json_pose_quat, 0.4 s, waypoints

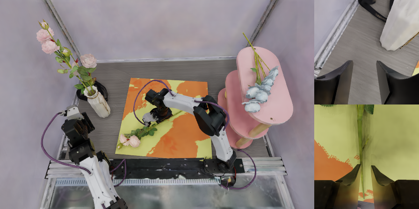R 280 -21 33, 0 3 -100, 86 52 2, 18. L 191 402 171, 82 38 -43, 42 -91 0, 40. Camera -156 13 955, 49 2 -87, -1 -100 -3
{"right": {"position": [0.280, -0.021, 0.033], "rotation": [0.008, -0.491, -0.871, -0.015], "gripper": 0.018}, "left": {"position": [0.191, 0.402, 0.171], "rotation": [0.117, -0.826, -0.182, -0.520], "gripper": 0.040}}

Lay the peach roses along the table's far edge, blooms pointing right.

{"right": {"position": [0.274, -0.024, 0.016], "rotation": [0.014, -0.495, -0.869, 0.000], "gripper": 0.013}}
